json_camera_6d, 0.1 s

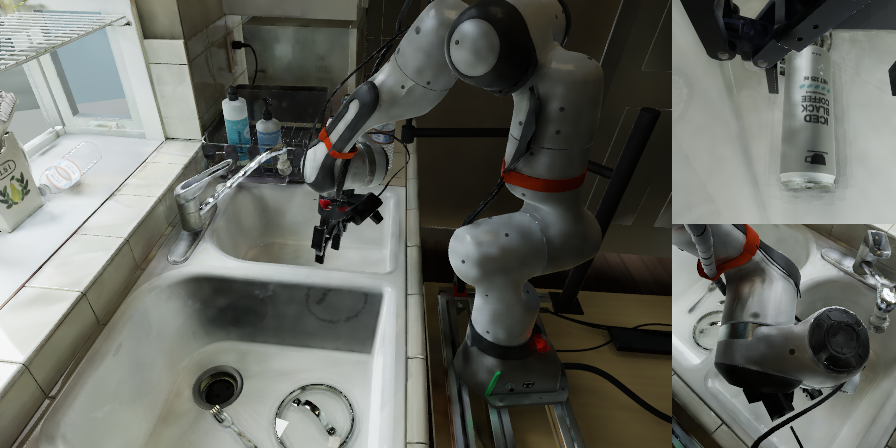R -22 77 1118, -13 89 43, 45 -34 83, 79. Camera 657, 0 -80 -60
{"arm": {"position": [-0.022, 0.077, 1.118], "rotation": [-0.886, -0.297, 0.356, 0.446, -0.338, 0.829], "gripper": 0.079}}

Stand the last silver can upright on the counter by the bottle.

{"arm": {"position": [-0.036, 0.074, 1.121], "rotation": [-0.864, -0.341, 0.371, 0.474, -0.303, 0.827], "gripper": 0.079}}
